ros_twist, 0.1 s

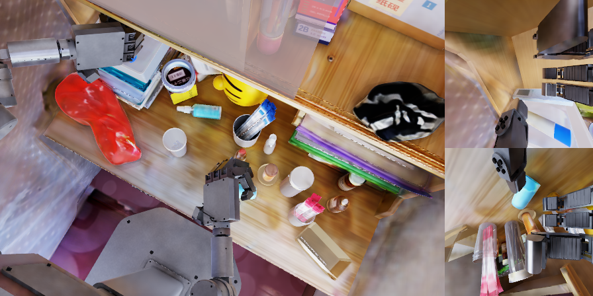R 403 -98 69, 38 -43 -82, -93 -18 -33, 44, tips -61 -65 138, -69 -115 136, -45 -132 134, -6 -90 64. L 573 357 277, 50 72 -49, 83 -56 3, 41, tips -57 84 127, -62 130 122, -40 156 128, -11 105 33. Camera 247 -128 1093, 23 12 -97, 47 -88 0

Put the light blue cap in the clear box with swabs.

right_twist: {linear: {x: 0.001, y: 0.008, z: -0.028}, angular: {x: 0.04, y: 0.05, z: 0.12}}
right_gripper: {position: 0.047}
right_thumb: {thumb_x: 0.000, thumb_y: 0.000, thumb_z: 0.000}
right_index: {index_x: 0.000, index_y: 0.000, index_z: 0.000}
right_middle: {middle_x: 0.000, middle_y: 0.000, middle_z: 0.000}
right_ring: {ring_x: 0.000, ring_y: 0.000, ring_z: 0.000}
left_twist: {linear: {x: 0.000, y: 0.000, z: 0.000}, angular: {x: 0.00, y: 0.00, z: 0.00}}
left_gripper: {position: 0.044}
left_thumb: {thumb_x: 0.000, thumb_y: 0.000, thumb_z: 0.000}
left_index: {index_x: 0.000, index_y: 0.000, index_z: 0.000}
left_middle: {middle_x: 0.000, middle_y: 0.000, middle_z: 0.000}
left_ring: {ring_x: 0.000, ring_y: 0.000, ring_z: 0.000}
